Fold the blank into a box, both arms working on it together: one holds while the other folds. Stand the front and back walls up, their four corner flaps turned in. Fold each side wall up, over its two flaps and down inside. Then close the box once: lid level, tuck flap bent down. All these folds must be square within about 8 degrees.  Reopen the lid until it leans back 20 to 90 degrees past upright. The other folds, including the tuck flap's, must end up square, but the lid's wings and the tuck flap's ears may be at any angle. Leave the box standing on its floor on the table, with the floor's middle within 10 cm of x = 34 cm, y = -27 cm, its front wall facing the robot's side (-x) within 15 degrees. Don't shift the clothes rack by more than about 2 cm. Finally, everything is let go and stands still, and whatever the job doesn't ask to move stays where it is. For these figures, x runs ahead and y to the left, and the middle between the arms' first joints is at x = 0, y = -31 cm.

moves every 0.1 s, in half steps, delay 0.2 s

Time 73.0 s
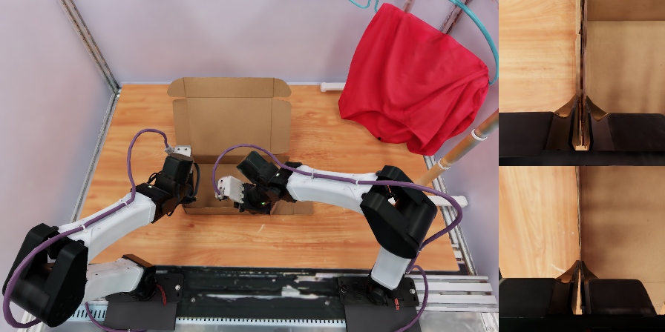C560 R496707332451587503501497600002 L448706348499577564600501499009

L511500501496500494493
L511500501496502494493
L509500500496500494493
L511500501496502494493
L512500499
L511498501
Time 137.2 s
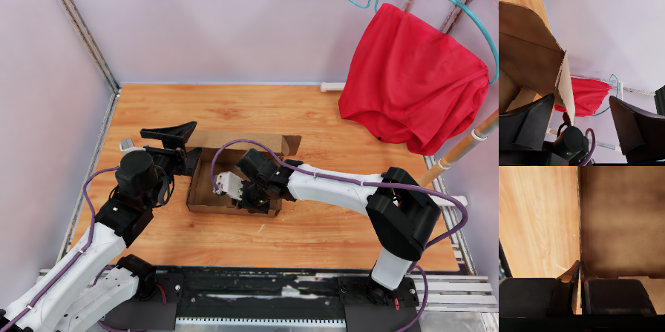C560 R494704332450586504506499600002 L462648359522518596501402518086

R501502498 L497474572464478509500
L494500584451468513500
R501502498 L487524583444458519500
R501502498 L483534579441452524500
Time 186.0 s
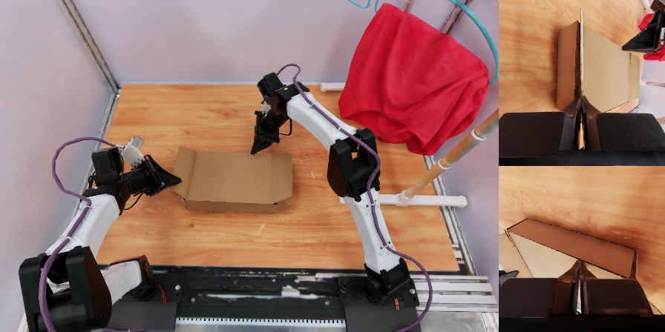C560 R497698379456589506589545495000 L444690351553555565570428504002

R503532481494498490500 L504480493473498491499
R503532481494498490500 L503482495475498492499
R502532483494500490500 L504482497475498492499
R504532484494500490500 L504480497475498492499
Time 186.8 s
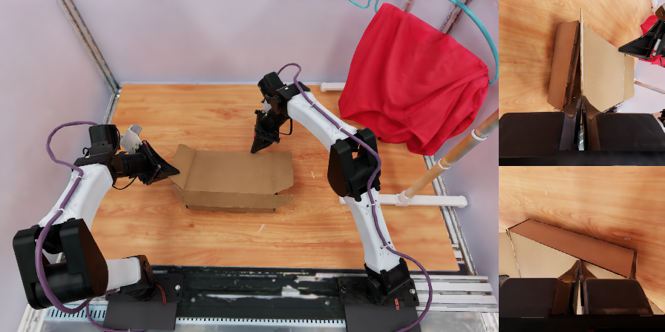C560 R497698379455589506589545495000 L444684354555565552565427522002

R503532481494498490500 L503494490491500496499
R503532481494498490500 L503494490491500496499
R503532481494498490500 L503494490491500496499
R503532481494498490500 L503494490491500496499
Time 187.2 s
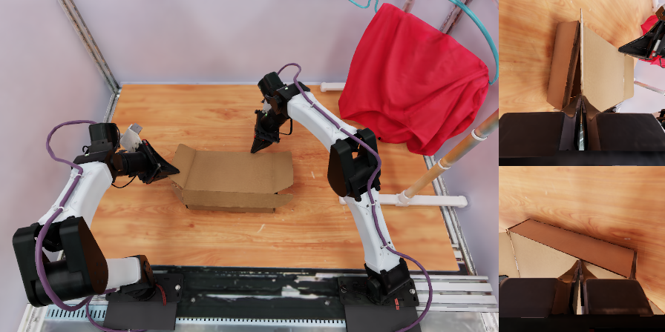C560 R497698379455589506589545495000 L444683354556566551565428523002

R503532481494500490500 L503496490493500496499
R504532484495500488500 L504498491
R504532484496500489500 L504500493
R505530487496500489500 L503500495
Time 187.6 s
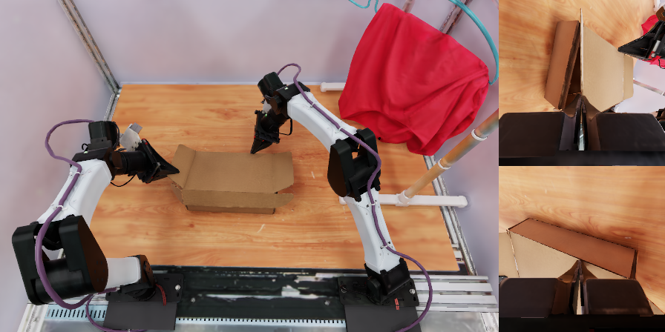C560 R497698379455589505589545495000 L444683354556567549564428525002

R504532488496500489500 L503500495
R504530488496500489500 L504500496
R504530488496500489500 L504500496
R504530488496500489500 L504500496
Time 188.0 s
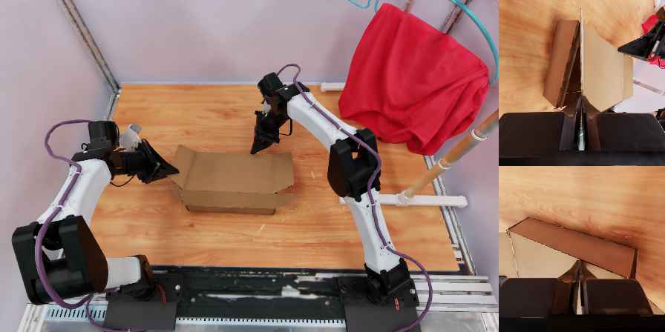C560 R497698378455589505589545495000 L444683353556567549564428526002

R504530488496500489500 L504500497
R504530488496500489500 L504500497
R504530488496500489500 L504500497
R504530488496500489500 L504500497
R504530488496500489500 L504500497
R504530488496500489500 L502500496
R504530488496500489500 L504490502485498495499
R505530489496500489500 L504480506469496491499
R504528491496500489500 L503472517457494487499
R504528491496500489500 L503468521453492487499
R504528491496500489500 L502470523454490490499
R505528489496500491500 L501472525455490491499
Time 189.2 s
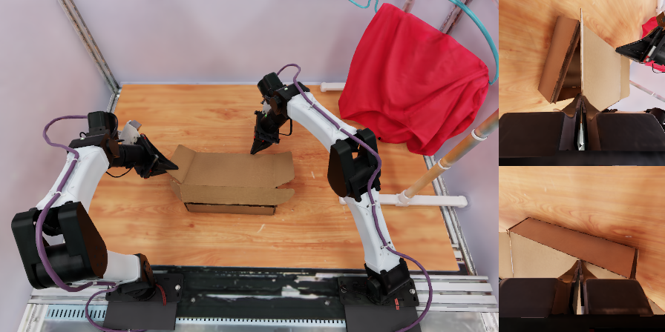C560 R497698378455589505589545495000 L444680355558571540560429537002

R504528488496500491500 L501474525456490494499
R505528487494500490500 L502478523460490495499
R505526485494500490500 L502482519468492497499
R504524484493500492500 L502488514473494500499
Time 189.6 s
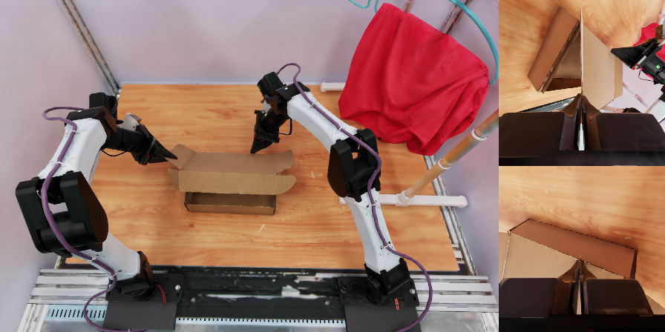C560 R497697379455589507589545496000 L444675360561575527554436556002

R505524482491500491500 L500490513479496501499
R505520482490498493500 L501492516483496503499
R504516479489498495500 L500494518486496502499
R500492487495498502500 L499498520486496502499
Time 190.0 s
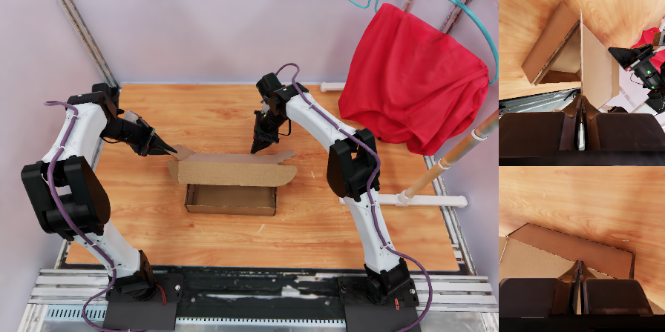C560 R497700379459591507591542496000 L444673362562576518550443566002

R496466496501500507500 L497502519489498504499
R493460501504500511500 L497506514494498504499
R492462503504500509500 L497506510
R492462503504500509500 L498506508
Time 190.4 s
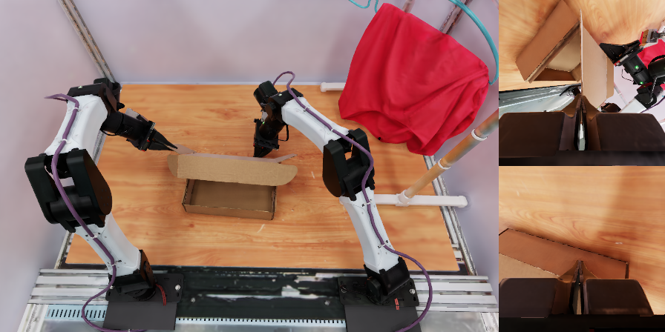C560 R499706377464593502593536494000 L444671364563576514548448571002

R493462505506500510500 L497508510502502505499
R492466507506500510500 L497508510504502506499
R494476508505500507500 L495508511504502506499
R496490512 L494510508502500505499
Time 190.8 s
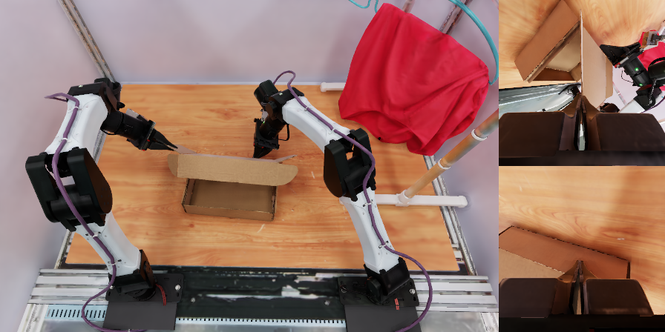C560 R498704376462593501592538494000 L444671364563576513547449572002

R499506511 L494510508502500505499
R501510512 L493508505
R501510512 L493508505
R502510510 L493506505
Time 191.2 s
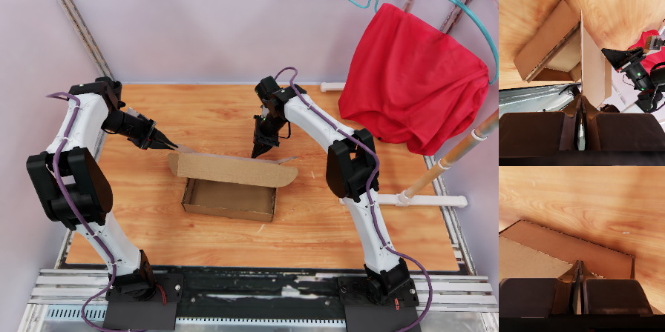C560 R498700376459591503591541495000 L445671364563576513547449571002

R500510509 L496506504
R498510508 L496504504
R499510506
R499510506
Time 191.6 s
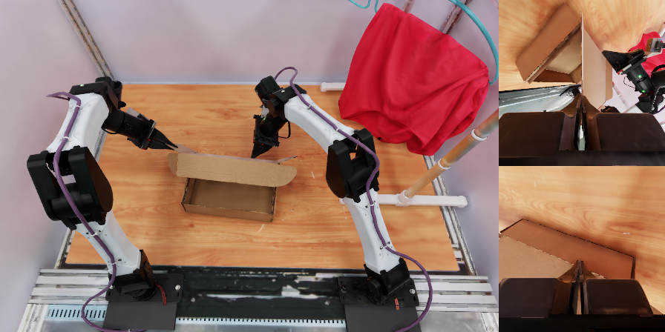C560 R497700376459591503591541495000 L444672365562577513548449571002

R500510504
R501510503
R502508501
R502504501
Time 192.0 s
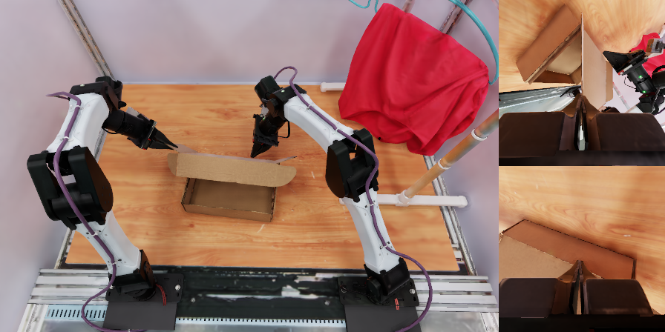C560 R497700377459591504591542495000 L444672365562578514549449571002

hold
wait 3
R529490505504504509500 L502498492498502499521
R556480513506506519500 L503498486496504500521
R559478512507506521500 L503498486496504500518
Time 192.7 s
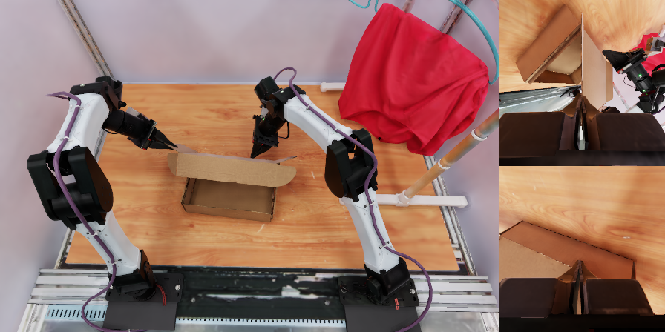C560 R497701377459591504591541495000 L444672365561578514549449571002

R571452515511508528500 L488482487499506497500
R565434517517506533500 L472470488503508495500
R556438504516502530500 L468464488505508494500
R559442494515498532500 L452472485512510490500
